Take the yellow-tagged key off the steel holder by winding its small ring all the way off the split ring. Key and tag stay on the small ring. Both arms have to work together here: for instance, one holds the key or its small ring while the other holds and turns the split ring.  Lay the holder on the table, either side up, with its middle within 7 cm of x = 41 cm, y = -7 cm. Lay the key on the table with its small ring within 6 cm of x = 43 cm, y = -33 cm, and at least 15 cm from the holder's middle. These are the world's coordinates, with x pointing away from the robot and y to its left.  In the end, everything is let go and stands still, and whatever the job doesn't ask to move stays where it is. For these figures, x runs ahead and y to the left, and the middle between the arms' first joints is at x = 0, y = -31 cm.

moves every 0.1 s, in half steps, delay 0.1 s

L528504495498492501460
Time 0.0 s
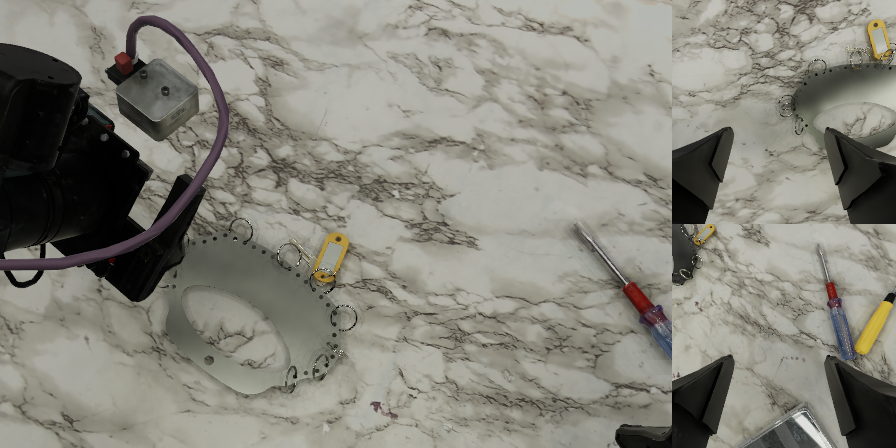C568 R557660283461555574592515537084 L458671324542577549577499436085

L557508487498484501460
L570508486498482501465
L583502491502476499492
L582490505506468498495
L578486511507468497500
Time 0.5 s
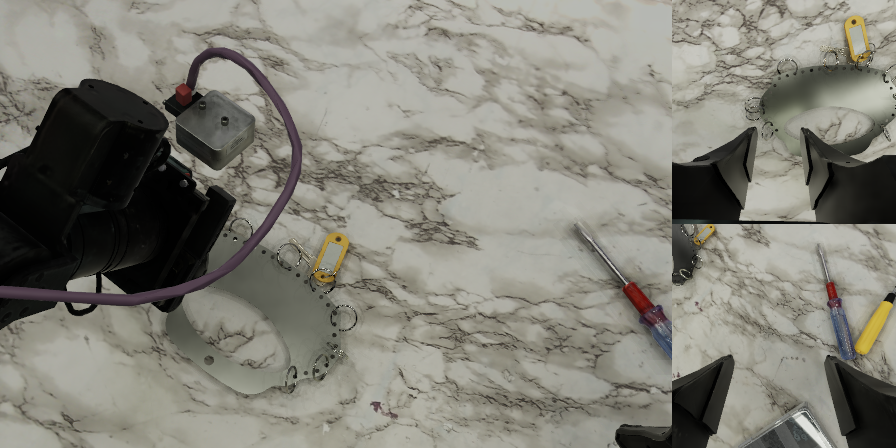C568 R557660283461555574592515537084 L470675318536581547581498441039

L581488507507466497500
L574490506506466498500
L571492503506466500500
L547492504504474500500
L534494503503476501500
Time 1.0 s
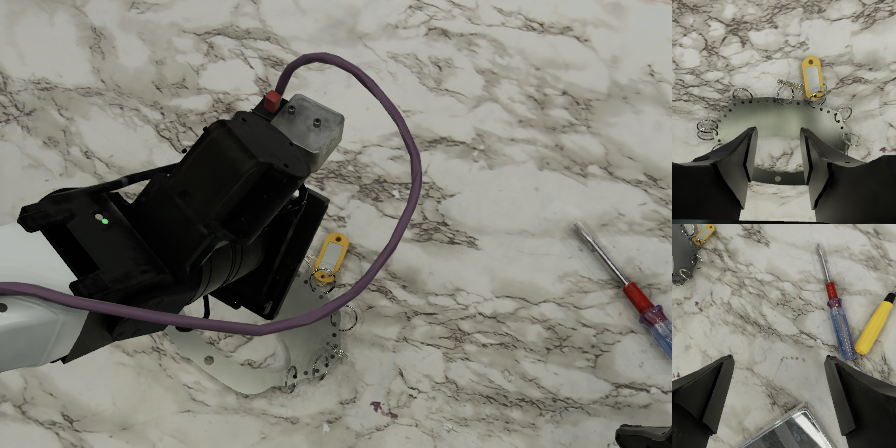C568 R557660283461555574592515537084 L486676317529580553588499453039

L525494503503478501500
L529494501503480503500
L530494498503484503500
L523494499503486503500
L518494501503488503500
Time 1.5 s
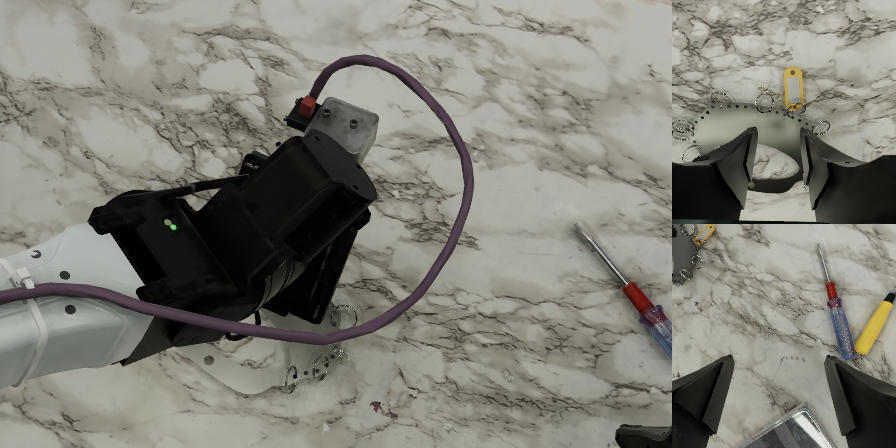C568 R557660283461555574592515537084 L491677316524580554592499461039

L516494502503490503500
L518494501503490503500
L518492501503490503500
L513492501505492502500
L507490501505494502500
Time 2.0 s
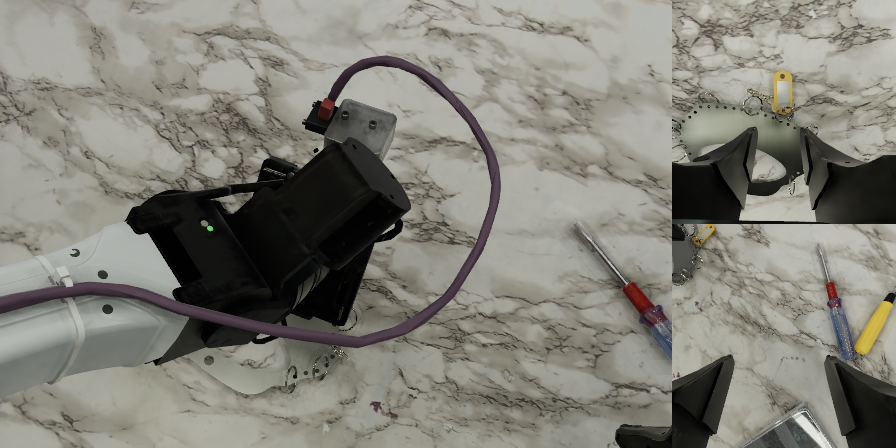C568 R557660283461555574592515537084 L494677316522581555593499464039

L502492504505494502500
L502492504503496503500
L502492504
L502492504
L502492504
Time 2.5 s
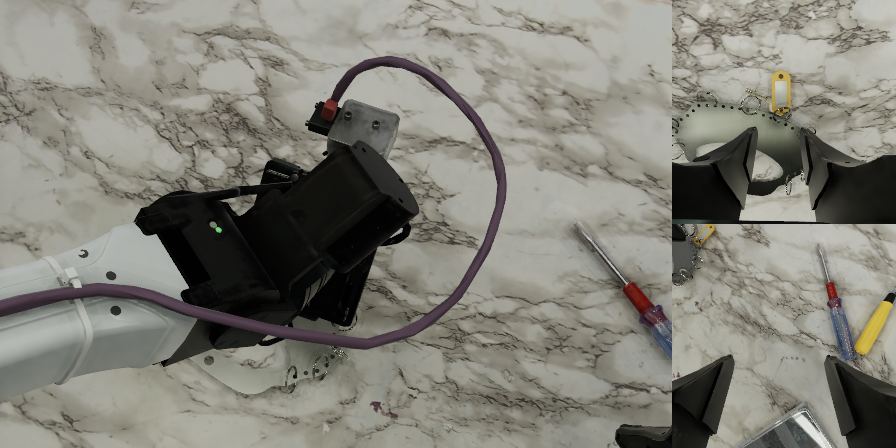C568 R557660283461555574592515537084 L494676316520580556594500466039

L501494502
hold
hold
hold
hold
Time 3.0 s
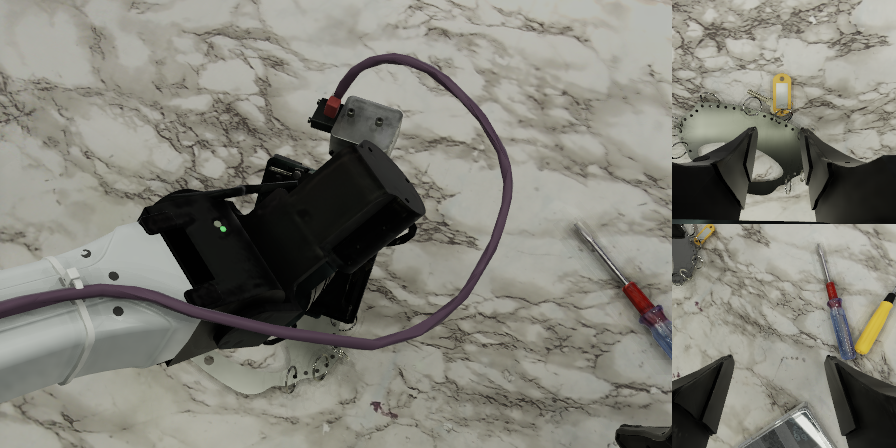C568 R557660283461555574592515537084 L494676316519580557594501466039

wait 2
L507508512501502497500
L513516525
L519522535505504496500
L524520546507506495500
L525518550508506492500
L527514549508506492500
L524508538507506491500
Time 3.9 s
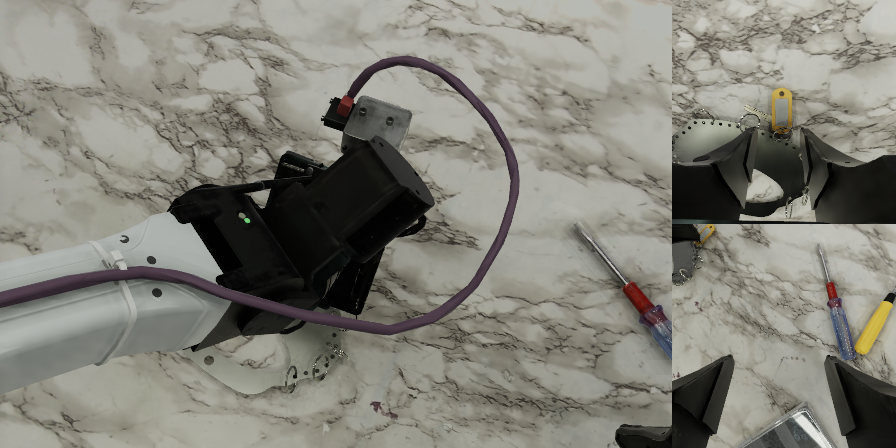C568 R557660283461555574592515537084 L496682321518580557594503466039

L520510526505508491500
L516510517503506492500
L512514514503506492500
L508520510502506495500
L505520507500506496500
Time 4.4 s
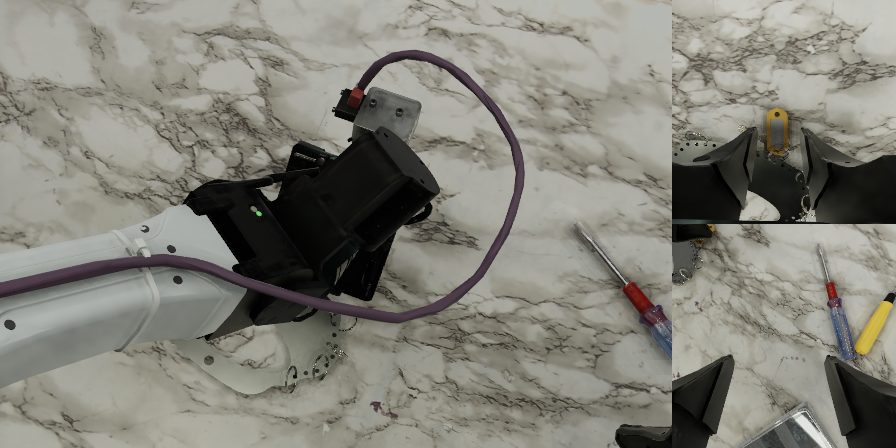C568 R557660283461555574592515537084 L499684324521578559594502465039

L500522504
L496526502
L496526502
L496526500
L496520502
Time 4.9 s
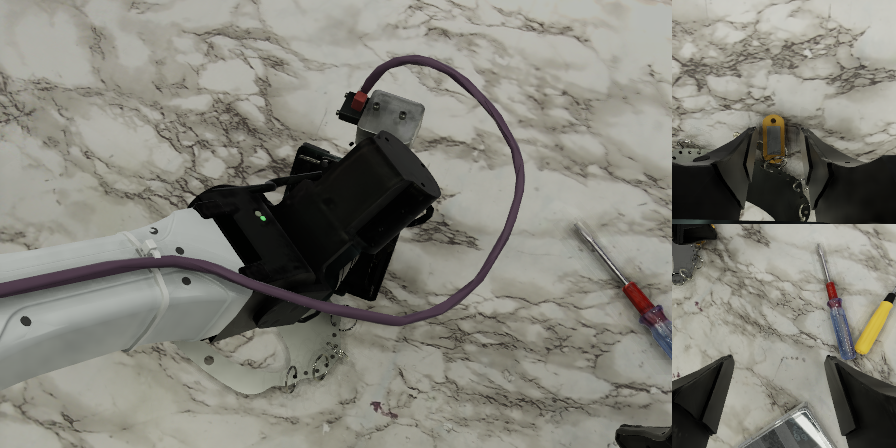C568 R557660283461555574592515537084 L500686325521577560593502465039

L496516500
L494514500
L494514500
L494514500
L496510500
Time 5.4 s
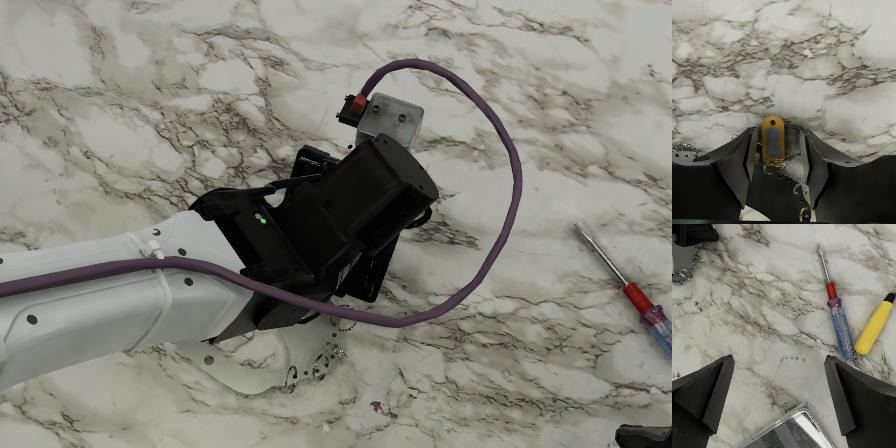C568 R557660283461555574592515537084 L499688325522578559593501464039

L500504500
hold
hold
hold
hold
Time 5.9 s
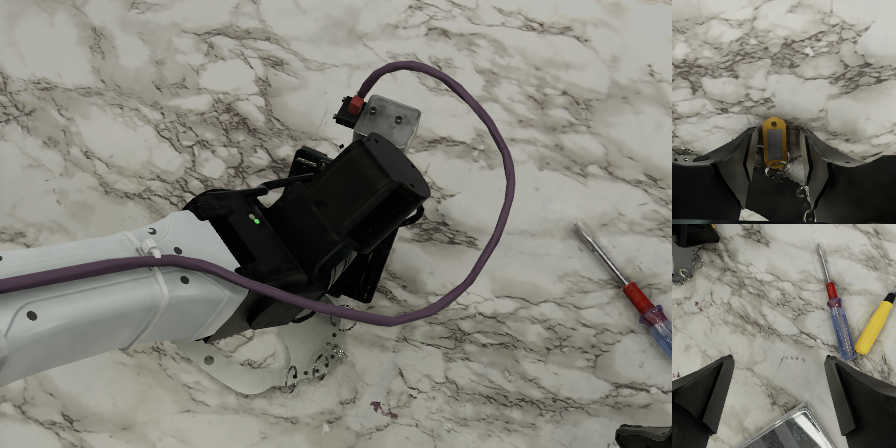C568 R557660283461555574592515537084 L499688325524578559593500462039

L497502499501498502461
L497502499501498502461
L497502499501498502476
L496502500501498502480
L496502500501498502480
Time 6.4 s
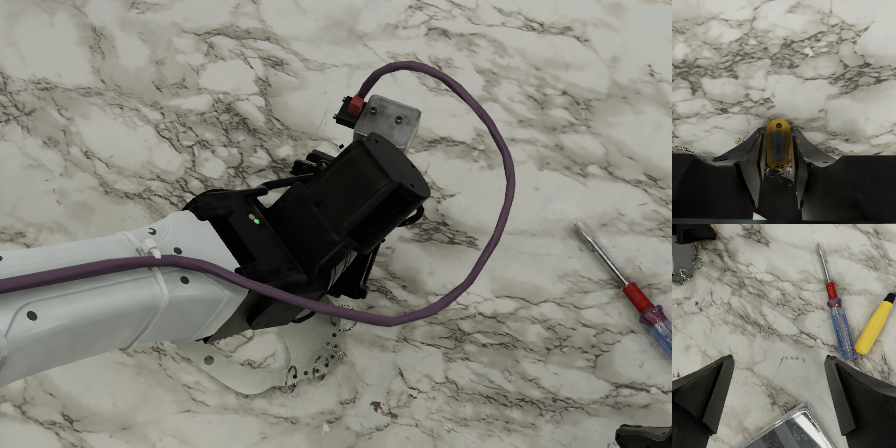C568 R557660283461555574592515537084 L499688325524577559593500462021

L496502502501498502480
L494502502
L494502502
L496500502
L496502500
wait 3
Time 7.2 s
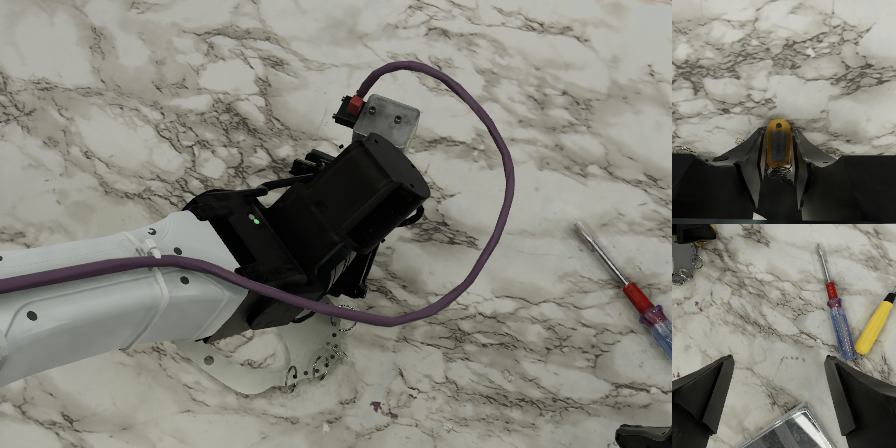C568 R557660283461555574592515537084 L499688325523577559593501463020

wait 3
R488496503504510498460 L506482500508512494490
R479492507507520495460 L516462498520522490490
R469486509510528494460 L525442498526534485490
R466468518517534493468 L536424498531542481490
R476460525521540493472 L558410500530550472490
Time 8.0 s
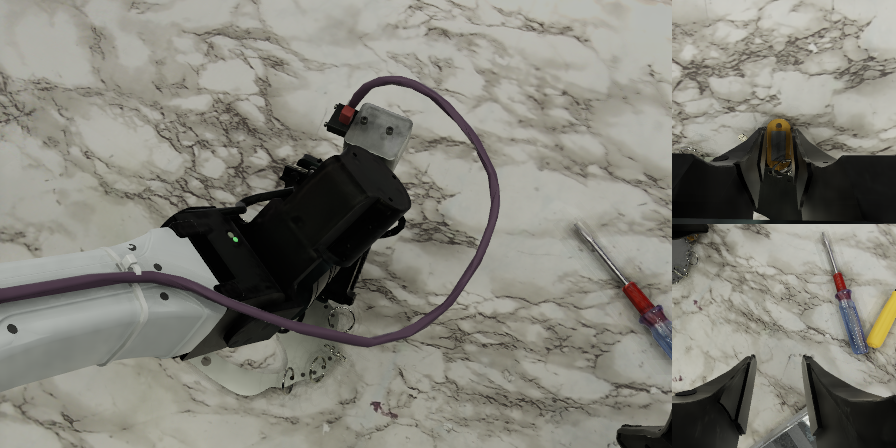C568 R550661282470557577595512529022 L497687324530572562589503454020

R484462528521544493485 L579396502528556464490
R484464528521546493500 L591390505526560459490
R486462528521546493500 L593390505523560456490
R485460526524548494500 L592392503520562455490
R487458525524548496500 L591392499518562454490
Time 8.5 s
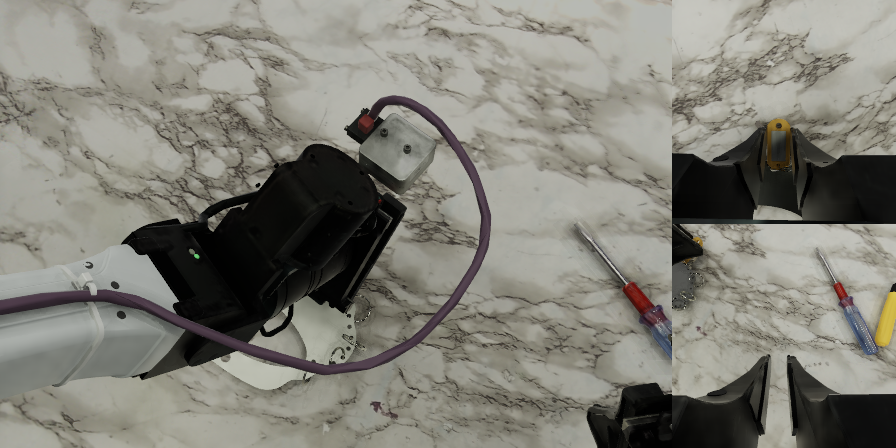C568 R544660284486554583599505513014 L505680323553564556574496433020

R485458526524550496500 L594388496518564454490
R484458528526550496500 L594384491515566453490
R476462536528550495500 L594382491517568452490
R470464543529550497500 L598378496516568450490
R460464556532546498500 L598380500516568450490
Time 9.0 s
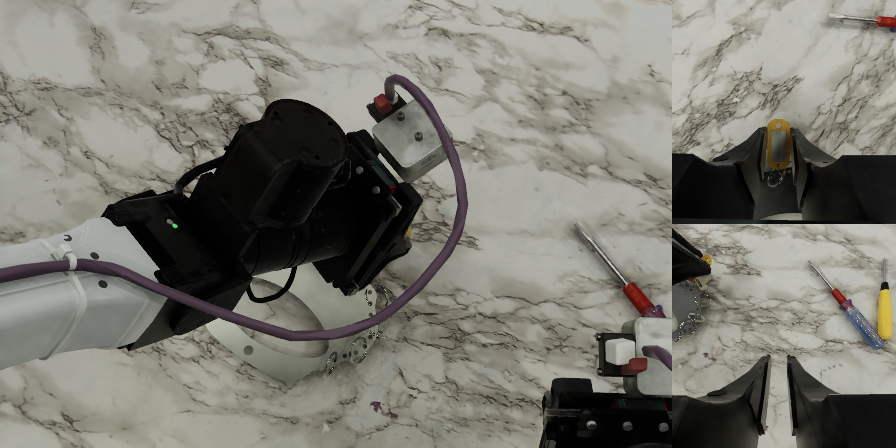C568 R535660286507549587600497494014 L514672323577552537551485415018

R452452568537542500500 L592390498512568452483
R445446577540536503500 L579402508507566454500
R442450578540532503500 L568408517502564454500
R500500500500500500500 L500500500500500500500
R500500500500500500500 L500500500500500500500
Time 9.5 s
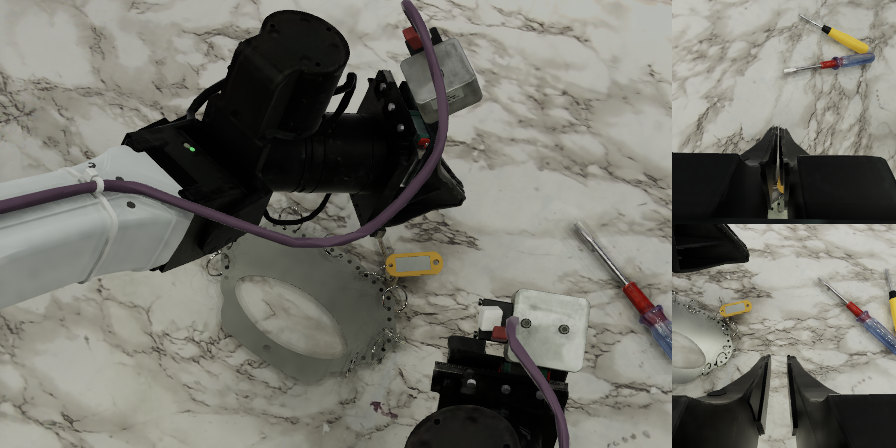C568 R524662295520540590598492482014 L523665330592537516526476406000

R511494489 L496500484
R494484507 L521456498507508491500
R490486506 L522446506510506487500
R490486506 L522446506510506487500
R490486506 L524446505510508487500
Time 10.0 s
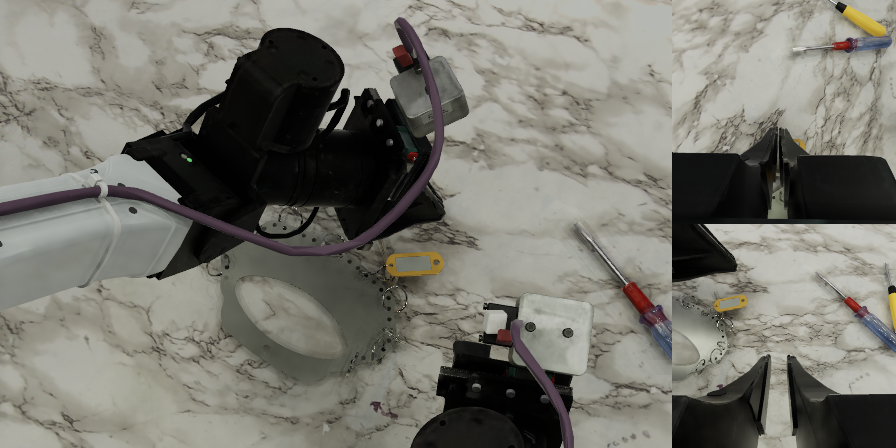C568 R527663293520542588598492482014 L520671327588544519532476408000

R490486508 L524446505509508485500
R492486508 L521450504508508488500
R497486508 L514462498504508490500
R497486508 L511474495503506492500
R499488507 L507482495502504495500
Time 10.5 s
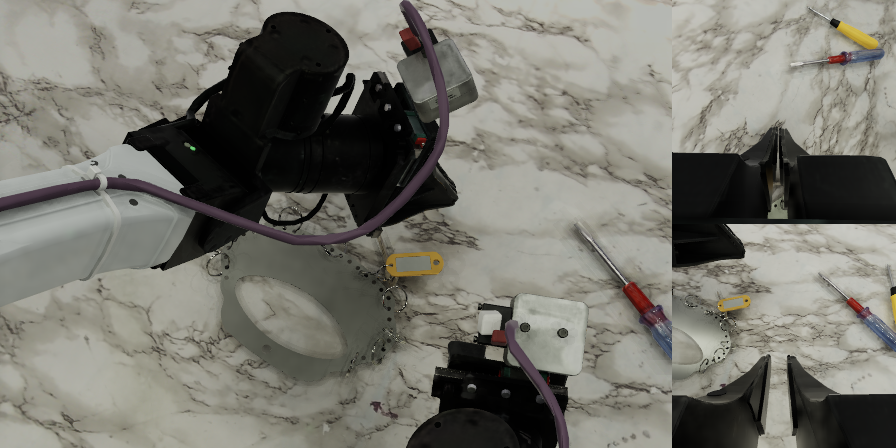C568 R526662293519542589598493483014 L522667328590540518529476407000

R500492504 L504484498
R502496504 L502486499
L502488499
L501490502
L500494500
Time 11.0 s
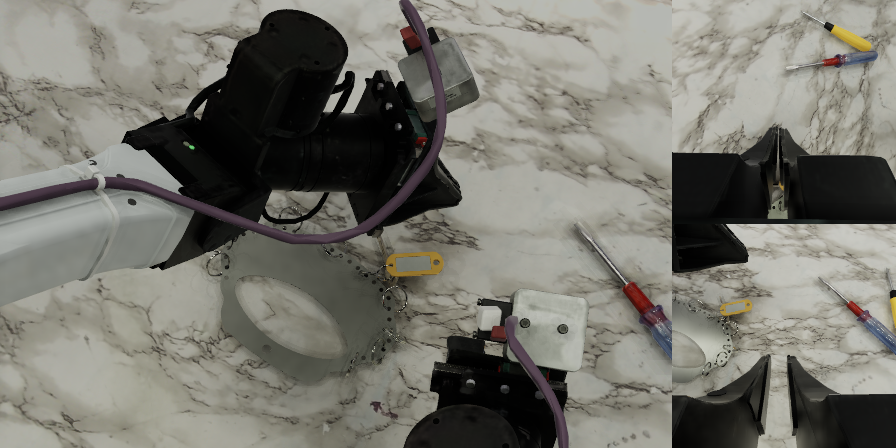C568 R526661294519541589598493482014 L523665328591538517527477407000

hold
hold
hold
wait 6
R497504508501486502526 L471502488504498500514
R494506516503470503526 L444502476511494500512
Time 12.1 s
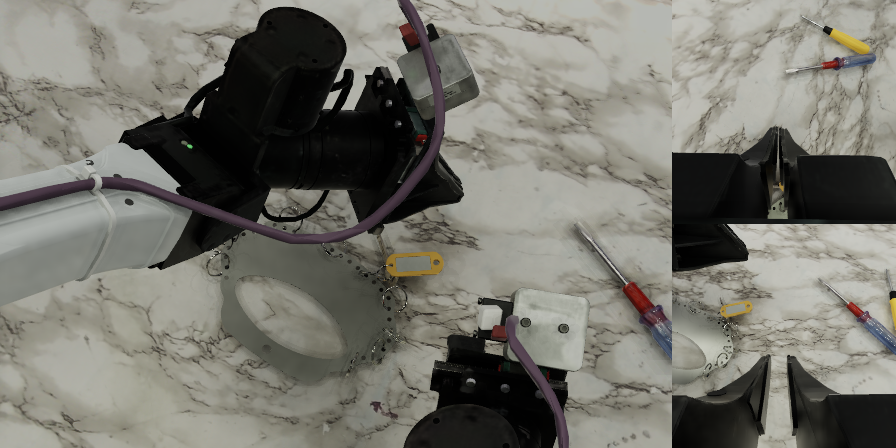C568 R525661294519540590598493482020 L523665327591538517527477406001

R492508516503468503519 L442502476511494500511
R491518515502460504500 L434496482516492498500
R483522511501452502500 L433494489520492496500
R481522506499456503500 L437510489515492500500
R480524508499454503500 L431508490517490499500
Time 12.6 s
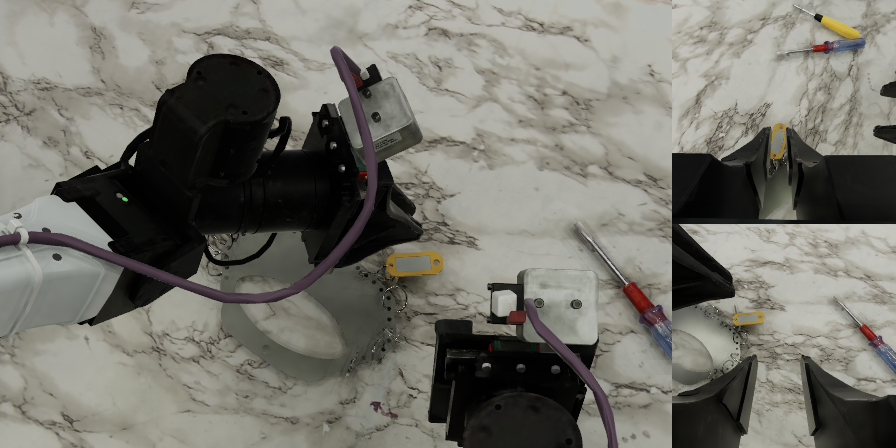C568 R526660299500537593600496501039 L510663319591535521529482406013

R473528509499448503500 L430502492521490498500
R476530504499454503500 L436510492517490499500
R477530503499452503500 L431506490517490499500
R473526503502446504500 L429504491519490499500
R475522502502452504500 L435512490516492502500
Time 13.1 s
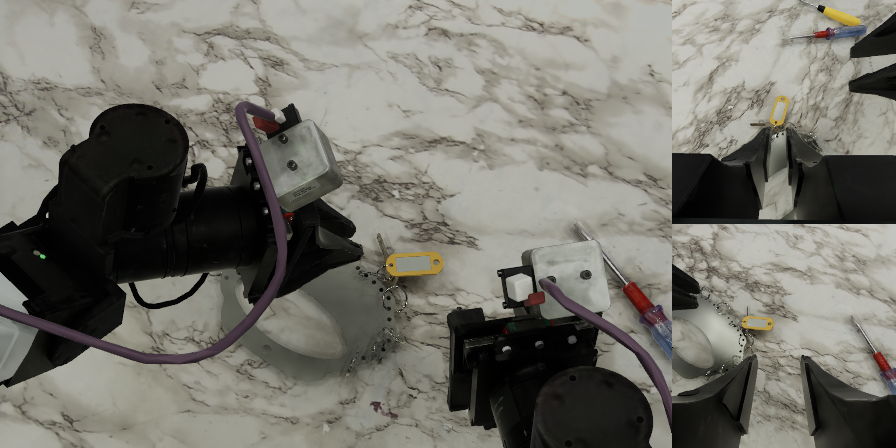C568 R524663303479536591597498524039 L498662314591530528532490406013

R476522504502450504500 L430510488516490502500
R470514506504446505500 L429508486518490501500
R470506506504452505500 L436516486512492504500
R470500512507448506500 L455516497508494503500
R467494514509444507500 L482514508506496504500
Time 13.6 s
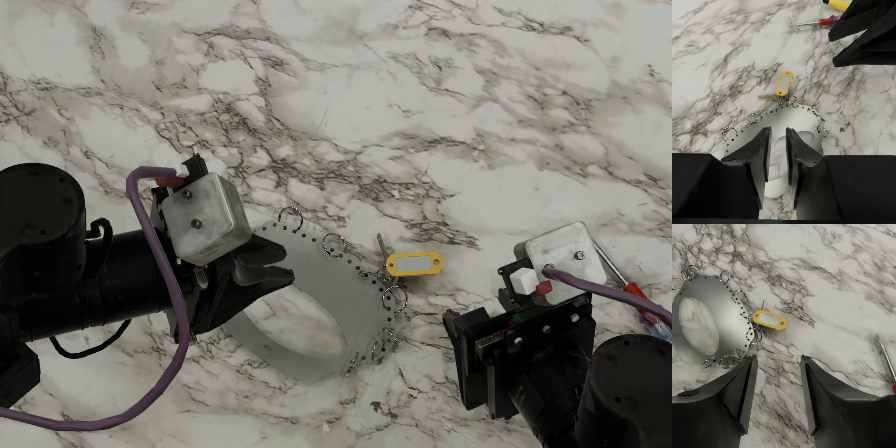C568 R523667305461537584590500543039 L488660310591526534536497407013

R466496516510436509500 L490526506
R469504515508434510500 L491530504499498507500
R467506509508430508500 L491530504498498505500
R465508504508428508500 L489532505496498506500
R464512498503428507500 L491530504496498506500
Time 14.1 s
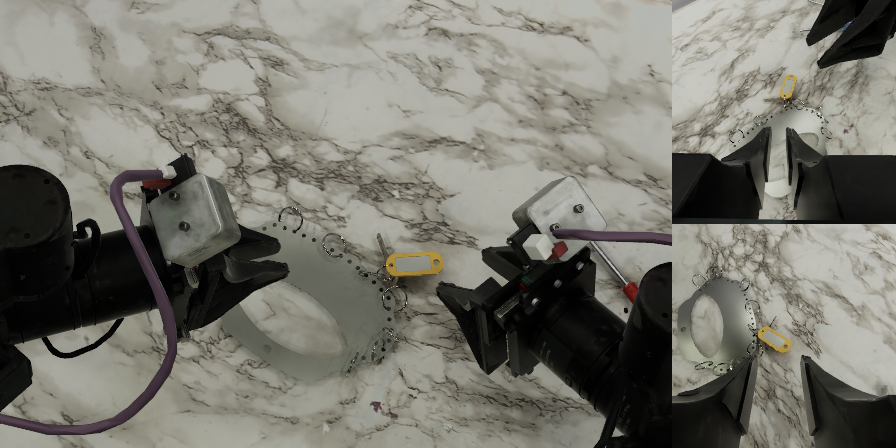C568 R521667313435531570573499568039 L487660311590525534536499407013

R466520490499428507500 L494522502498498505500
R466528486496428506500 L497510499
R468532481493428505500
R472534475489434505500
R475532467487440505500
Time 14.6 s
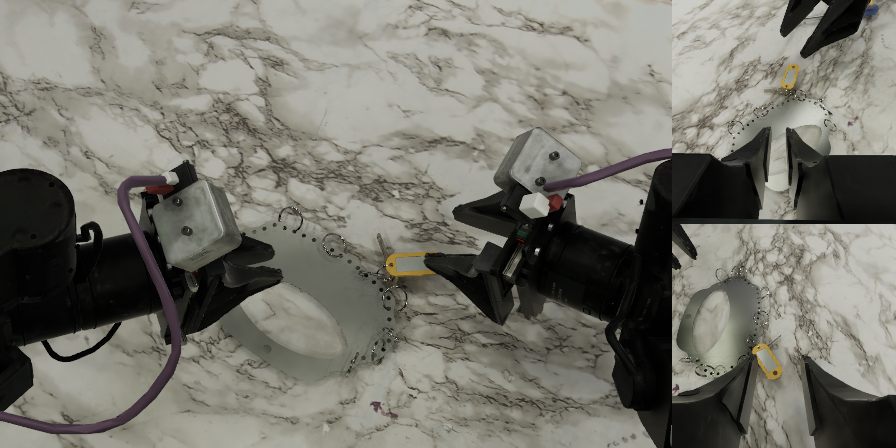C568 R516670321414529542542493591039 L486663311590528535536499407013

R483526455486456508500
R484524452484462509500
R488522455482464510500
R489516468485466511500
R489518468485466511500
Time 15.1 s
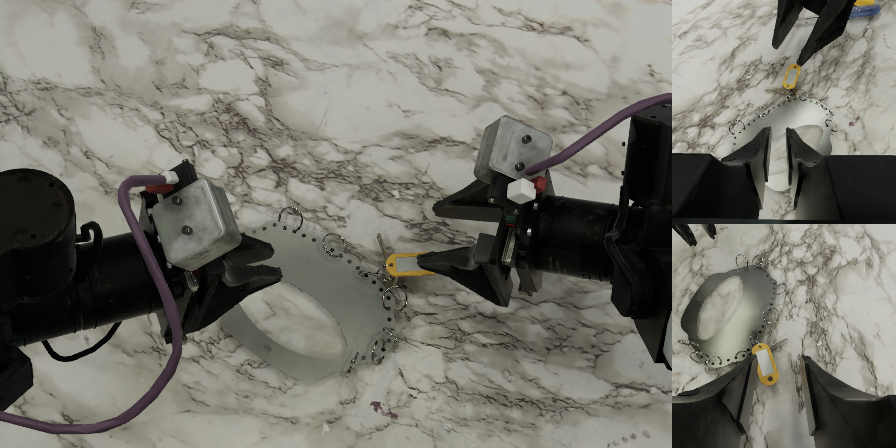C568 R515673323409532525524492597039 L486663311589528535537499407013

R489520459481464512500
R489516459481466512500
R491508452480476515500
R491504441478484516500
R492494445479490517500
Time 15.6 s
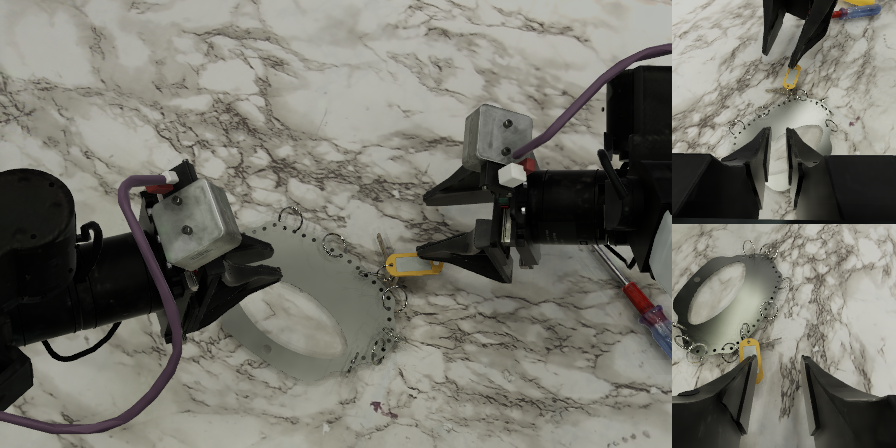C568 R514677323407535513511493599039 L486663311589528535537499407013

R491490458484492518500
R492488464484494518500
R494488470485496515500
R495490478488498514500
R496494486491498510500
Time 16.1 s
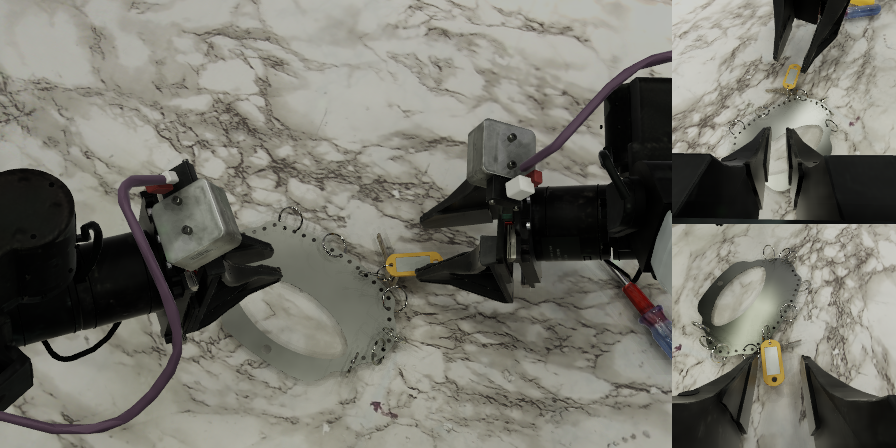C568 R514676319405530509509499600039 L486663311589528535537499407013

R496498491494500507500
R498502494
R499506498
hold
hold
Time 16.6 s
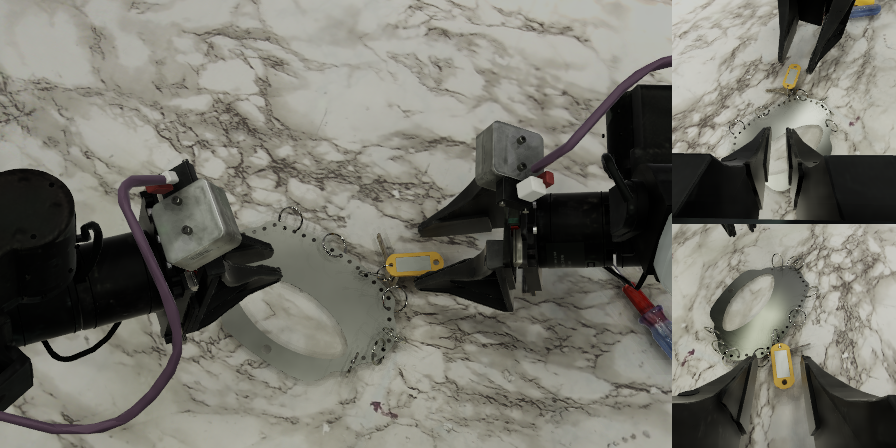C568 R513675317404527507508501600039 L486663311589528535537499407013

hold
hold
hold
hold
hold
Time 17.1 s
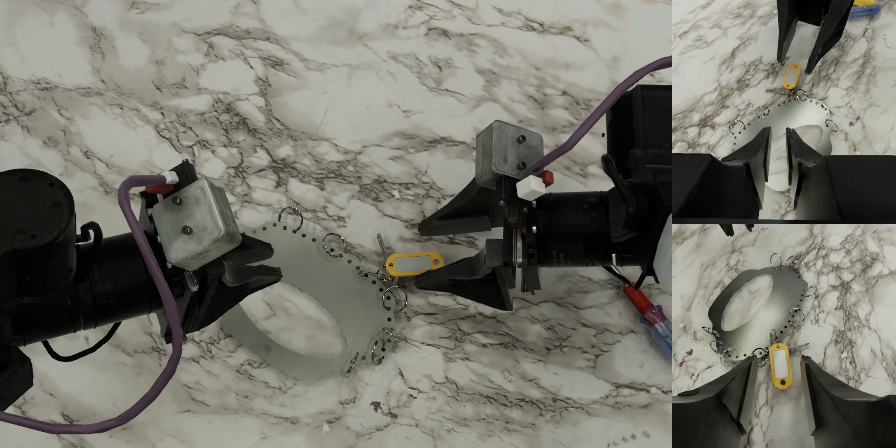C568 R513676317404527508508501600039 L486663311589528535537499407013

hold
R500514500
R500524500
R500526500
R500528500501498497500
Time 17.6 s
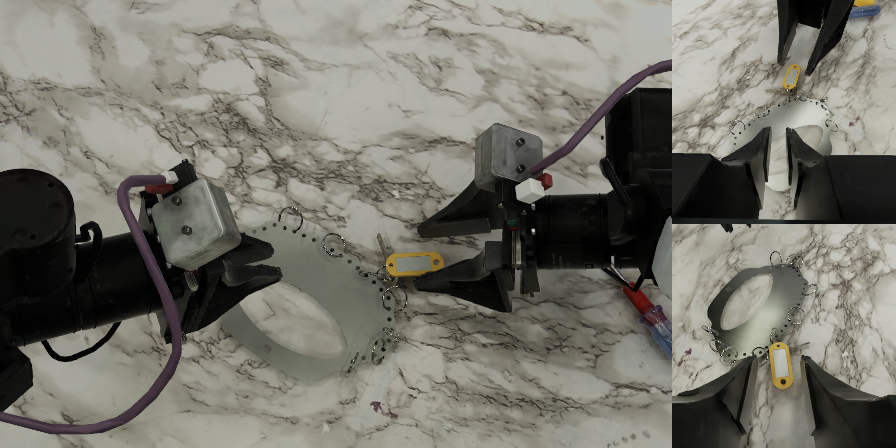C568 R513677317404527508509501600039 L486663311589528535537499407013

R500530500
R500534500
R500532500
R501526502
R501526502
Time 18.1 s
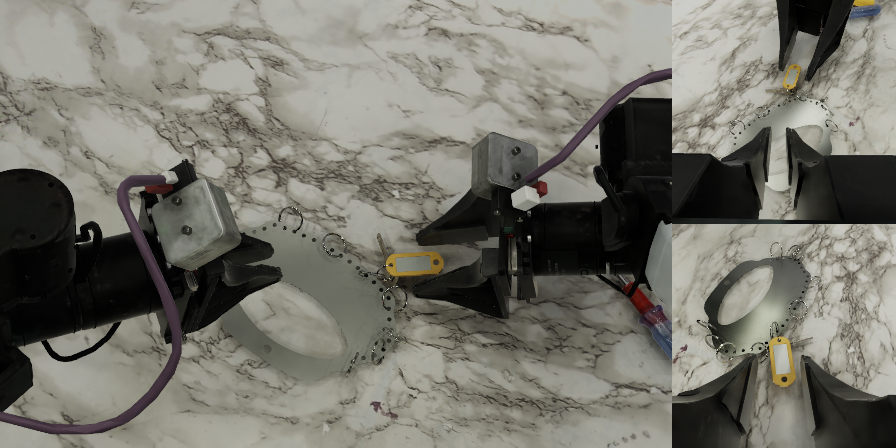C568 R513680317404527507508502600039 L486663311589528535537499407012

R501528502
R500526500
R500522500
R500518500
R501514502
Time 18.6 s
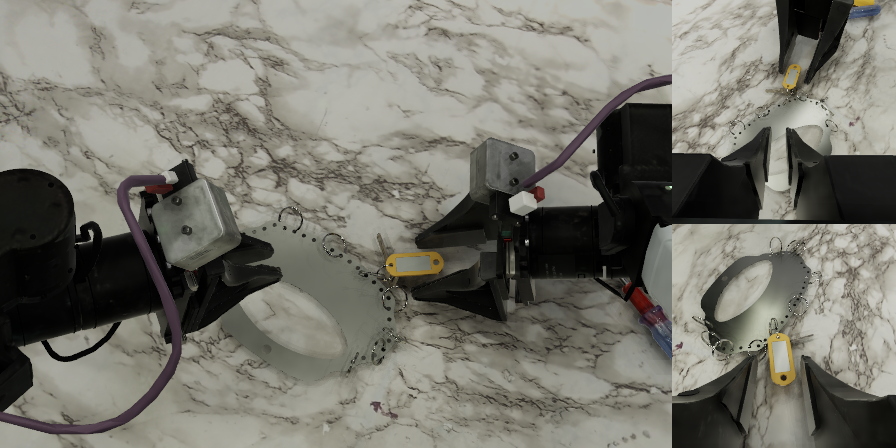C568 R513682317404527507508502600039 L486663311589528535537499407012

R501514502
R500514500
R501508502
hold
hold
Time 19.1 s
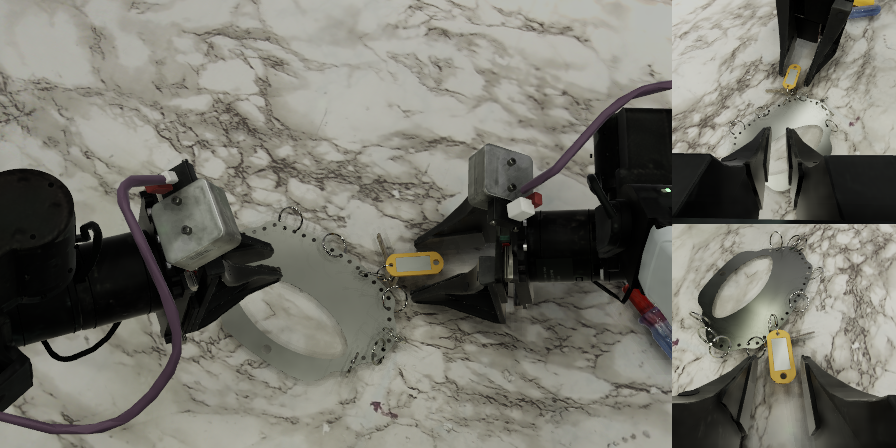C568 R513684317404527507508501600039 L486663311589528535537499407012

hold
R501500502499500498460
R501500502499500498460
R501498502500500500474
R501496502500500500480
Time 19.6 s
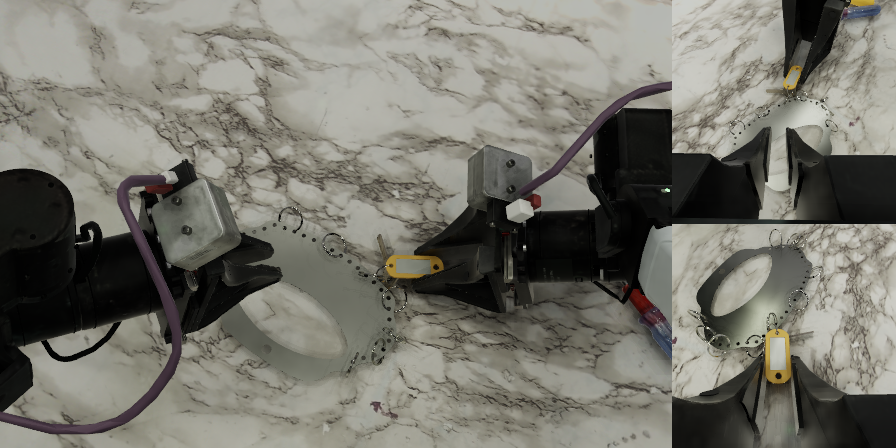C568 R513684317404528507508501600021 L486663311589528535537499407012

R501496502500500500480
R498496501500500500480
hold
hold
hold
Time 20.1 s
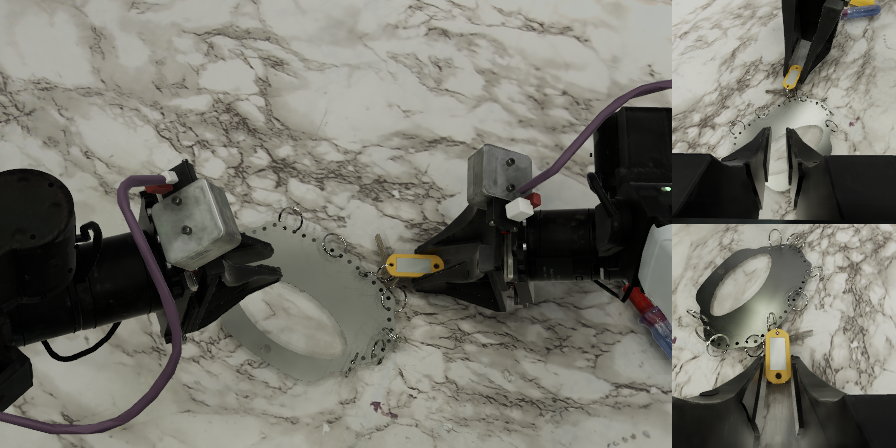C568 R513684317404528507508501600021 L486663311589528535537499407012

hold
R497488497500512500490
R494480496499524498490
R491468493501534497490
R491444510506542493490
R486438523510544494490
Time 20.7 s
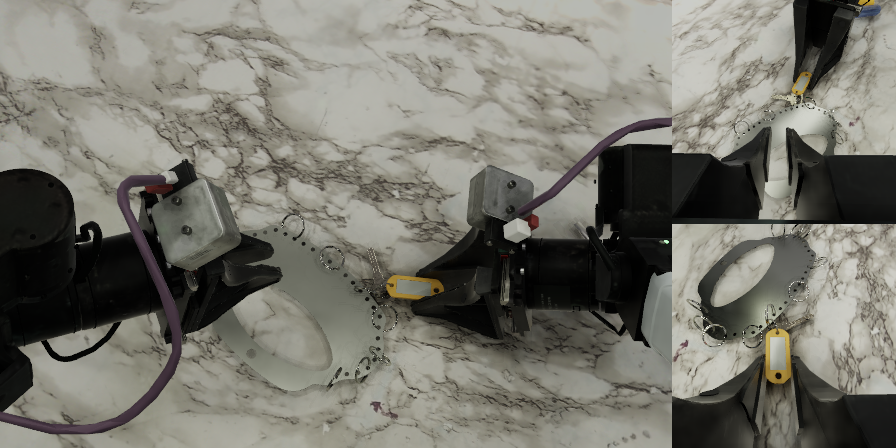C568 R513686312407531519522508597021 L486663311589528535537499407012

R484430528513544495490
R482426529516546496490
R485424526514546496490
R483422522514548496490
R484422520514548496490
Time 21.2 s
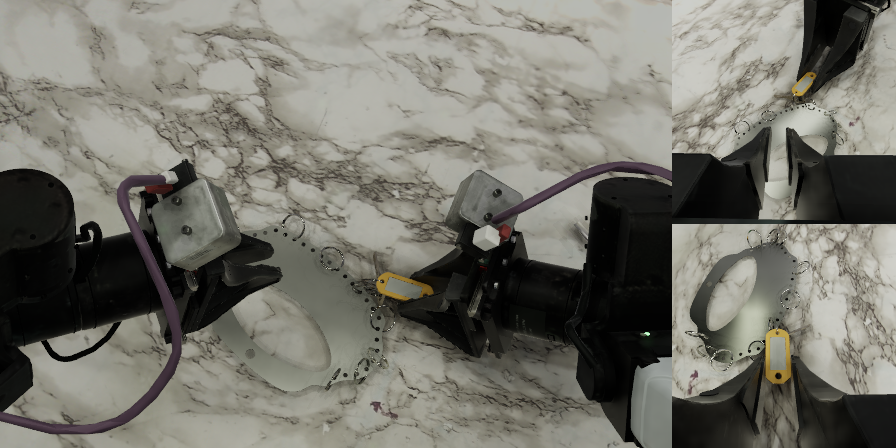C568 R510682312415536538543507590021 L486663311589528535537499407012

R483420516514548496490
R485420515514548496490
R486420514514550496490
R488420514513550499490
R488422512513550499490
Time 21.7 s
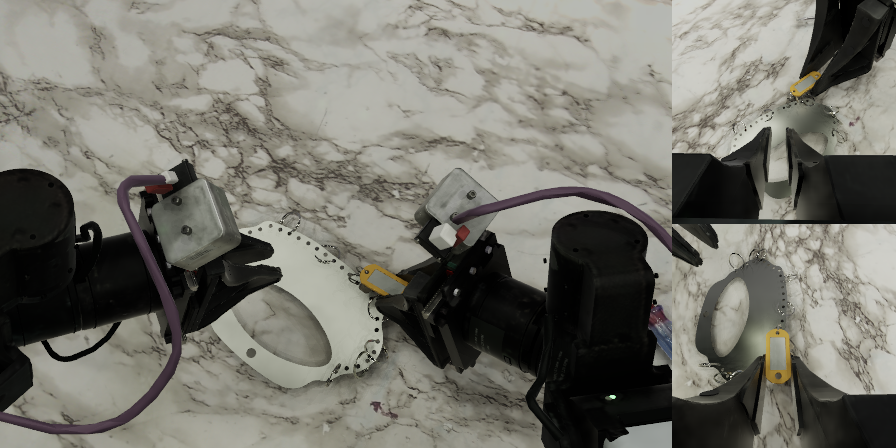C568 R506675310429542556564505577021 L486663311589528535537499407012

R489422511513550499490
R489424509513552499490
R490424506511552500490
R488428503511554500490
R491434499509554501490
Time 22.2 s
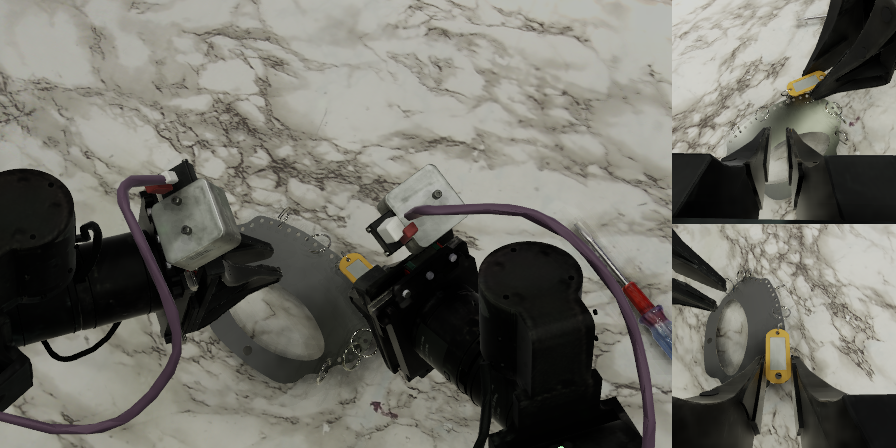C568 R501668309446544572580501559021 L486663311589528535537499407012

R493436499507554501490
R494434500507554501490
R502436506509544505490
R506434515514532507490
R511432521516522508490
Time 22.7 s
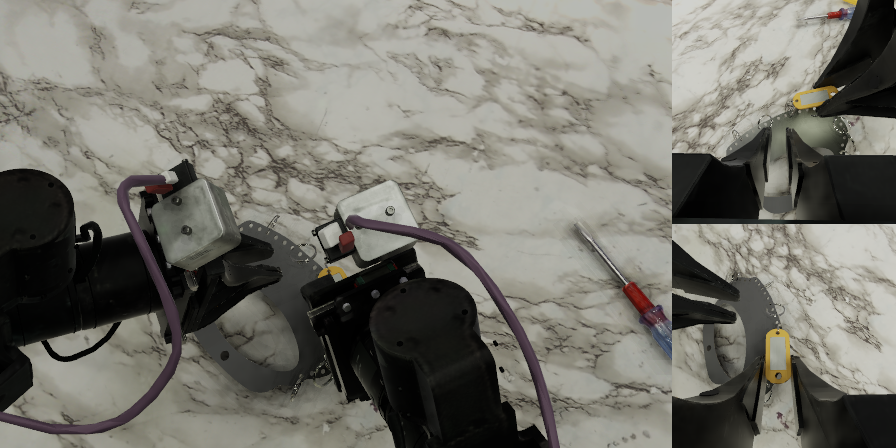C568 R498667306465550579591499541021 L486663311589528535537499407012

R509430522519516509490
R505428522519512509490
R500428522522510510490
R498432520519506509490
R496448517516504508490
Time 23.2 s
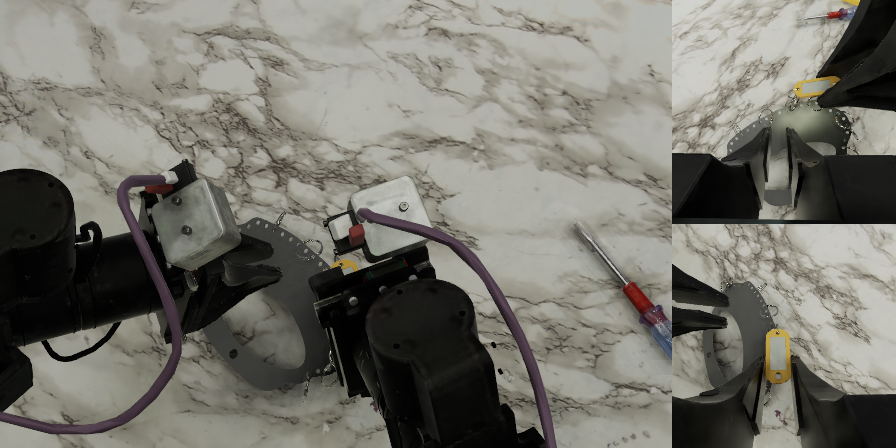C568 R500661308469545584594499535021 L486663311589528535537499407012

R495470513511502506490
R496494506
R497506499
R497510497
R498512496
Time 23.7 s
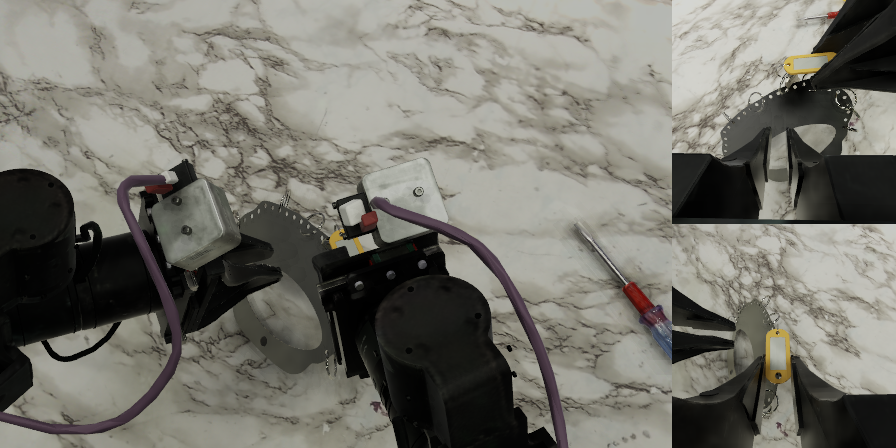C568 R499657309469540586594500534021 L486663311589528535537499407012

R498514496
R500514496
R500514496
R500514496
R500514496
R500514496
R500514496
R500514496
R500514496
R498510496
R499508498
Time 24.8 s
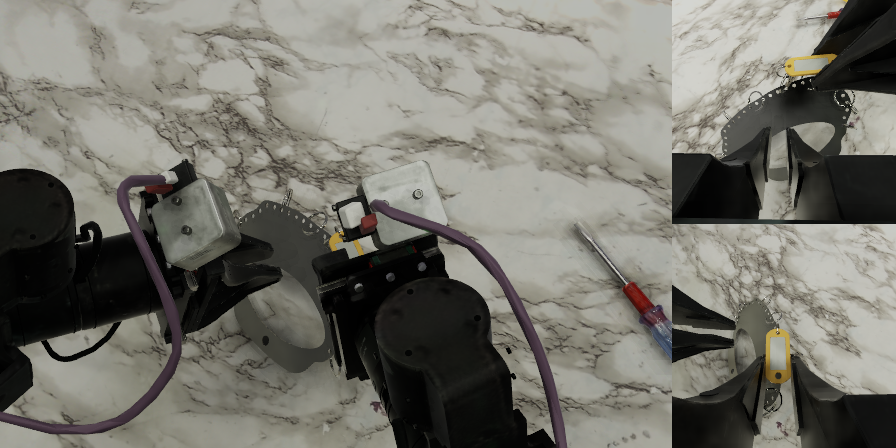C568 R499658309469541586594500534021 L486663311589528535537499407012

R499506498
R500506500
R500506500
R500504500
hold
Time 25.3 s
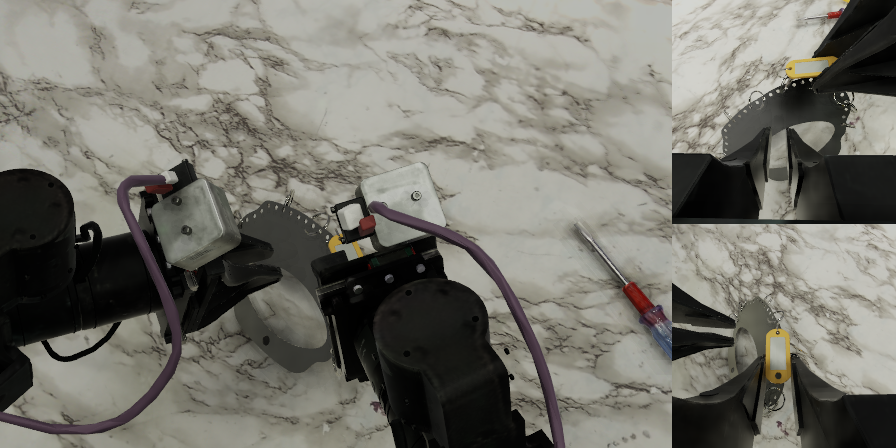C568 R499658309469541586594500534021 L486663311589528535537499407012

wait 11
L510502502499508498500
L520504507500516496500
L529506507501524493500
L536504513502528490500
L540492514507530486500
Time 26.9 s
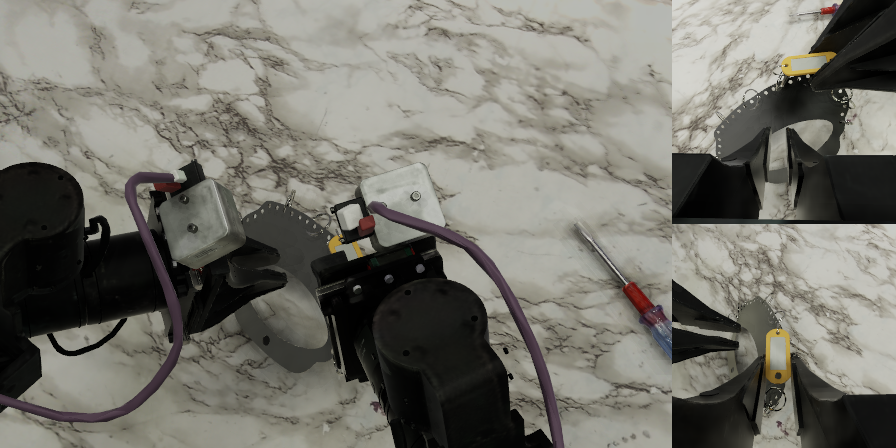C568 R499658309469542586594500534021 L488667311592528528531495405012

L542484513511532485500
L541484509512530486500
L536486509511526489500
L531488507510522492500
L526492506508516492500
